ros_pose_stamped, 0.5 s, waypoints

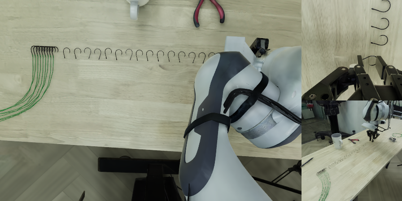R 627 -244 28, 1 0 -100, 100 -8 1, 28. Camera 645 -10 751, -15 2 -99, 1 -100 -2
pose: {position: {x: 0.6266, y: -0.2440, z: 0.0284}, orientation: {x: 0.734, y: 0.679, z: 0.005, w: 0.003}}
gripper: {position: 0.0279}

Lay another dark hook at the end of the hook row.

pose: {position: {x: 0.6438, y: -0.2405, z: 0.0193}, orientation: {x: 0.786, y: 0.618, z: 0.000, w: -0.001}}
gripper: {position: 0.0003}
